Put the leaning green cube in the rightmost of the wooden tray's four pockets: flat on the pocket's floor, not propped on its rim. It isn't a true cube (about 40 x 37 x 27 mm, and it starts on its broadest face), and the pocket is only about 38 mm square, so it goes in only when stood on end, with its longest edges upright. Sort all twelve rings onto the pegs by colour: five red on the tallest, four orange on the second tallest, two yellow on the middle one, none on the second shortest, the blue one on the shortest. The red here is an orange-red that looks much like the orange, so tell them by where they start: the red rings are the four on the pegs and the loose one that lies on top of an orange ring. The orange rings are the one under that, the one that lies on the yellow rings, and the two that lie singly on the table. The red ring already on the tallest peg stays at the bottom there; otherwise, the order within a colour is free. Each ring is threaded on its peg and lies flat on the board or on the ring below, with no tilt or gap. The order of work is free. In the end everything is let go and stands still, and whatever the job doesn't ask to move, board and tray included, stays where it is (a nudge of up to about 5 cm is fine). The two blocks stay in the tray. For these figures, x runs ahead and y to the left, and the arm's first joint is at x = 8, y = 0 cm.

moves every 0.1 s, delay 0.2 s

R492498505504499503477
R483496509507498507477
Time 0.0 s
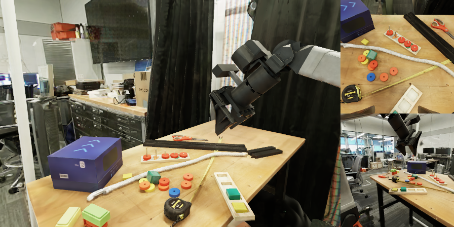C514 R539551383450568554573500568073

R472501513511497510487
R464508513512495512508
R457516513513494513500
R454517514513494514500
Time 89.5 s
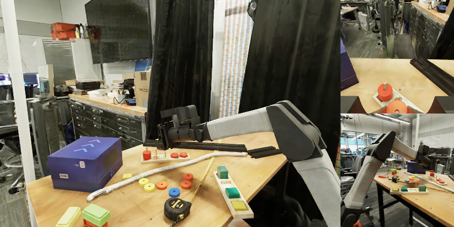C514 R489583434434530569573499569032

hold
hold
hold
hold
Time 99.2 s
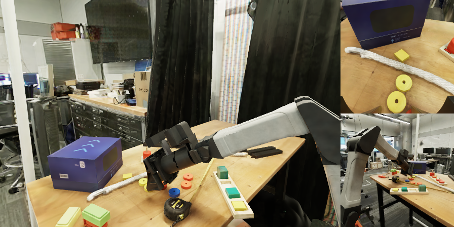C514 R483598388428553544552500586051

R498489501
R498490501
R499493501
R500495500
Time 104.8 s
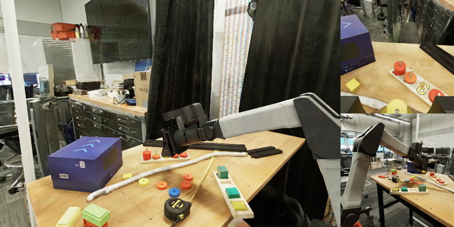C514 R495584418434541563569499572032

R513504527500506500490
R511505523499505500490
R506507519499504500490
R503509517499503500490
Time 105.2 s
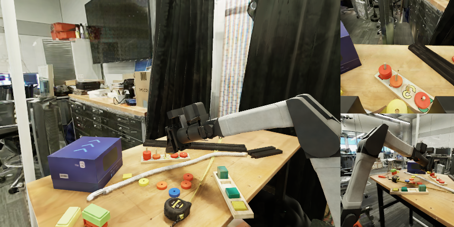C514 R499584426438540567573499568032

R503510514499503500490
R503510513499503499490
R502506511
R500505510
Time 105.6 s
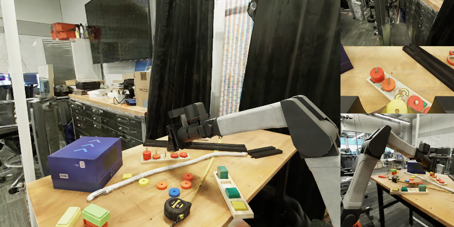C514 R500585431440540569575499566032

R499506508
R498509508
R498511508
R500511506
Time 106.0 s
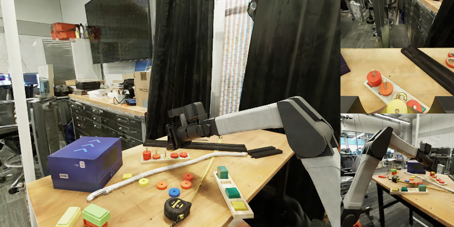C514 R499585433440539570575499566032

R502510504
R503508502
R503508502
R503508502
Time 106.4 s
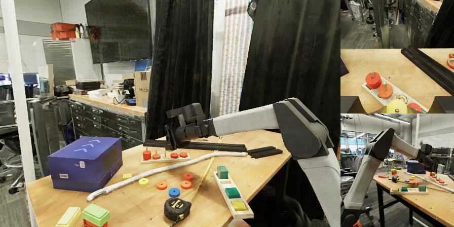C514 R498586435440539570575499566032

R503508502
R503508501
R502506500
R501504499
R501503499
R501502500
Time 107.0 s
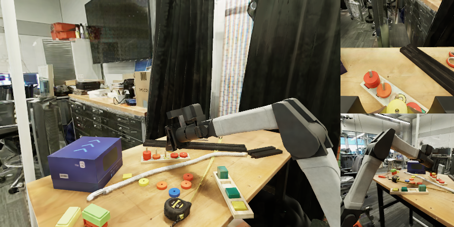C514 R498587435440540570576499565032

R500502500
hold
hold
hold
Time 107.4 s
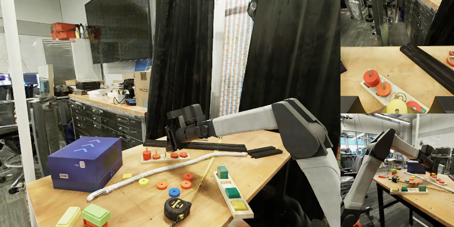C514 R498588435441540570576499565032

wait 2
R499493501502500501490
R498488501503499501490
R496490504503499501490
R494491506503499501490
R493497507
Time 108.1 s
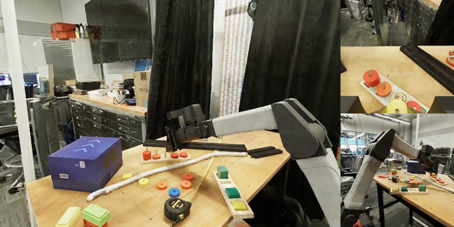C514 R498587435440540570576499565032

R493504507
R494512506
R494515506500499498490
R495514505
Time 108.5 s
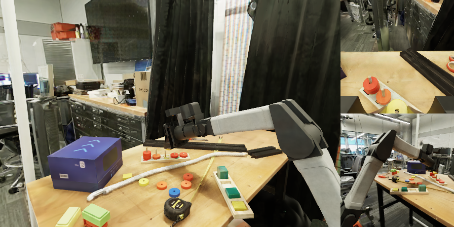C514 R496586438440538570576499565032

R495510505500499499490
R494505503498501502490
R493502502496503505490
R497504503501499499490
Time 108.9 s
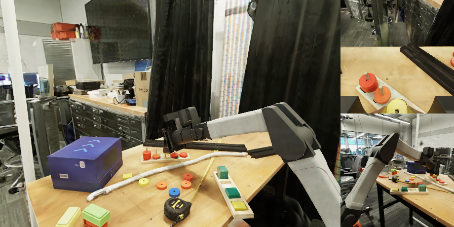C514 R495591439441540570576499565032

R501506504506496492490
R499507501501498497490
R496507499495502504490
R498507500499500500490
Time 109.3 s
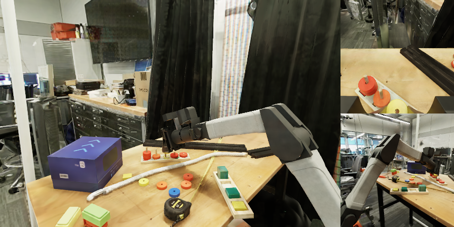C514 R494590440440540570576499565032

R501506502505497493490
R499506500501499498490
R496506498494503505490
R497506500498500501490
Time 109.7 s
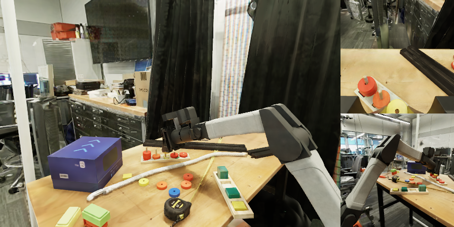C514 R494590441440539570575497566032

R500506502504497494490
R499507500500499498490
R496507498494503505490
R496507497493503506490
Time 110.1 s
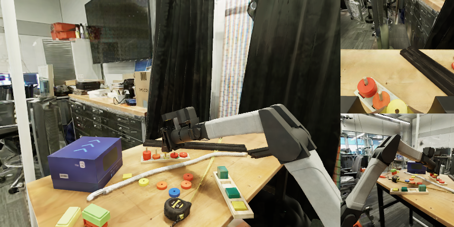C514 R493590441440539570575497566032

R499507499499500499490
R502508501505496491490
R502508502506495490490
R500510500502498495490
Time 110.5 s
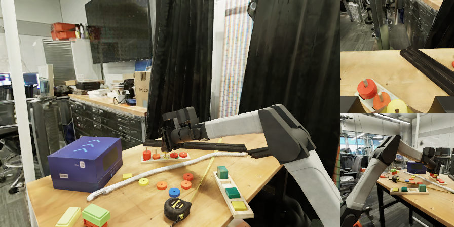C514 R493590441440539570576500565032

R498512498497501500490
R498512497496501501490
R498512497496501501490
R498512498497501500490
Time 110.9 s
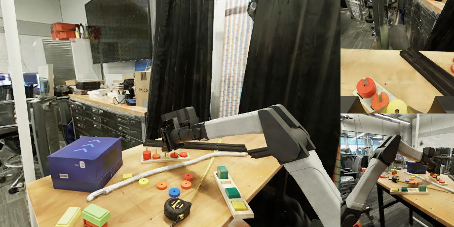C514 R493590442440538570575496566032

R499511498
R499510498
R499507497
R500504498
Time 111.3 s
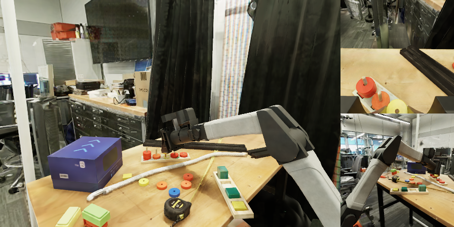C514 R493592442440539570575497566032

R500504498
R501504499
R501504499
R501504499
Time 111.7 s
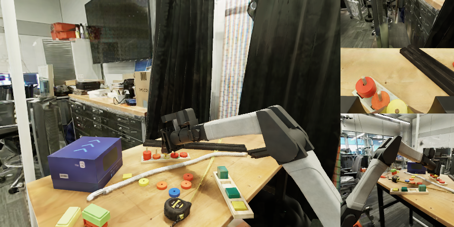C514 R493592442440540570576498566032

R501504499
R501504499
R501504499
R501504499
R501504499
R501503499
R501503499
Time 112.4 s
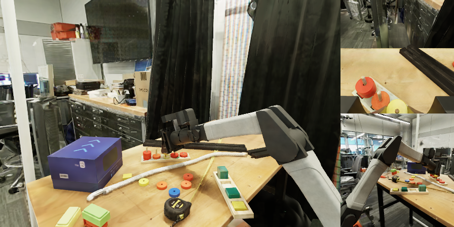C514 R493592442441539570576498565032

R502506498
R502509498498499498490
R502511498498499498490
R503514497497499497490
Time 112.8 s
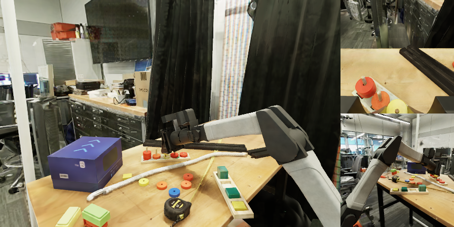C514 R493592442440539570576498565032

R503513497497499497514
R502513497496499497512
R502513496496499497510
R500506498
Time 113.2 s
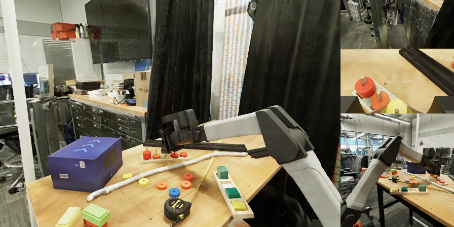C514 R493593442441539570576498565040

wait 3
R499493500501499501500
R499488500
R499475500504500503500
R499462500506500505500
R499451498507500506500
R499441496508499508500
R496440489508499508507
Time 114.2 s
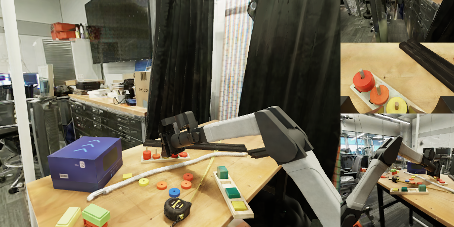C514 R494596441442542569576498565043

R492442482507499508507
R488453470505499506505
R486469459501498504500
R490479466500499503500
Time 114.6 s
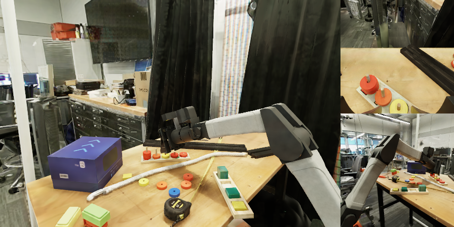C514 R493589439440540570575498566050

R491484466499500502500
R493484467499501502500
R493482463499501502500
R490479459500500503500
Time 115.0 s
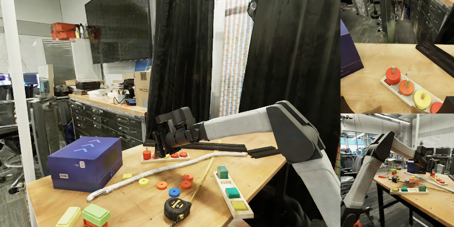C514 R488590426439544566573499569050

R487477457500500503500
R488479458500500503500
R489481461500500503500
R491482466501501503500
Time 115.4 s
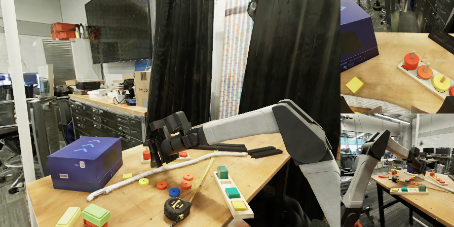C514 R485593415439549562571500570050

R493482472501501503500
R494479480502502504500
R495479486502502505500
R496480491502502505500
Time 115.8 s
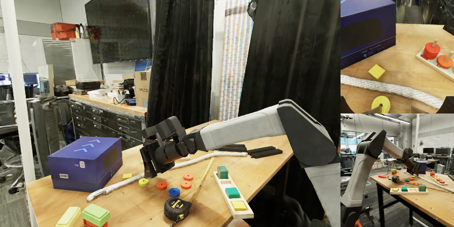C514 R481596401439554559569500572050

R496480493502502505500
R495481493502501505500
R495481494503501504500
R495484496503501504500
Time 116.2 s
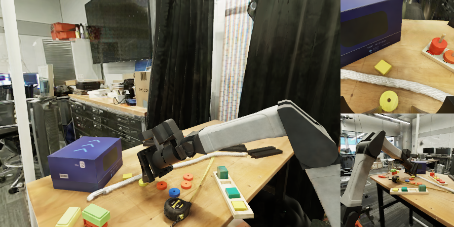C514 R480598397440555558570500572050

R495486499502501504500
R495489501502501504500
R495489502502502504500
R495489502502501504500
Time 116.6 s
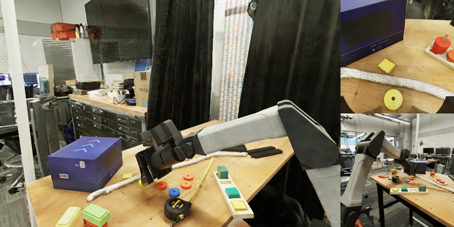C514 R479598396440555558569500572050

R495489502502501504500
R495489502502501504500
R495489502502501504500
R495489502502501504500
R495489502502501503500
R495490502502501503500
R495490502502500503500
R495490502502500503500
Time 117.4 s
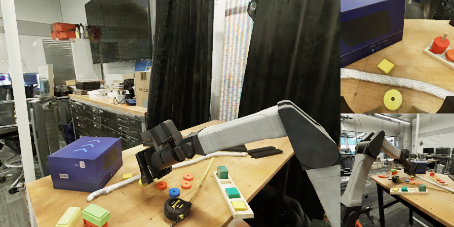C514 R479598396441555559570500571050

R496491502502500503500
R497492502
R498494501
R499496500
